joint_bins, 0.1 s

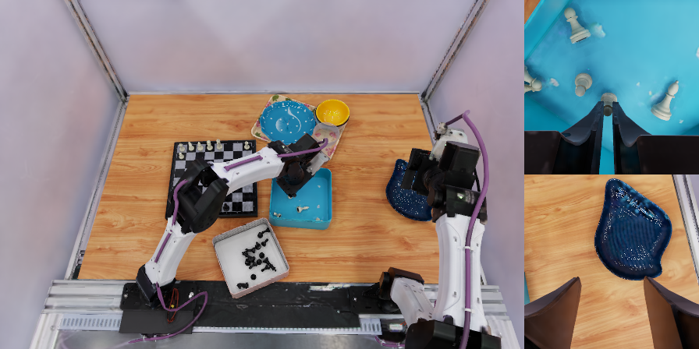R joints -15 52 56 -44 0 0, 254 -369 221, 74 -18 -65, -24 -97 0, 60. L joints -50 128 102 -44 0 1, 312 -58 33, 22 -26 -94, -76 -65 0, 8. Camera -169 11 958, 51 2 -86, 2 -100 -2

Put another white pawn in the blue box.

128 128 128 128 128 128 177 128 128 129 126 128 128 76
